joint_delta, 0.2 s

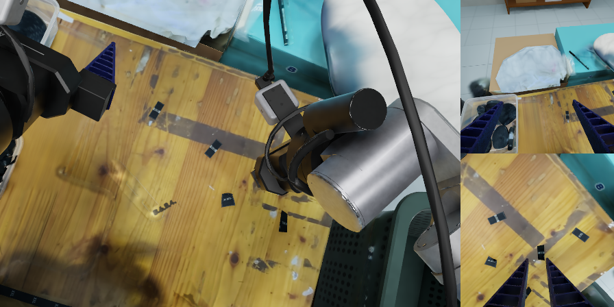R joints -61 -32 62 -78 -58 73 -80, 406 -82 43, 12 13 -98, 73 -69 -1, 27. L joints -7 8 7 -138 14 84 92, 432 216 237, 79 -13 -60, -15 -99 1, 103. Camera 281 89 704, 17 -15 -97, 28 -94 19

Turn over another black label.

R466543508589480525458501
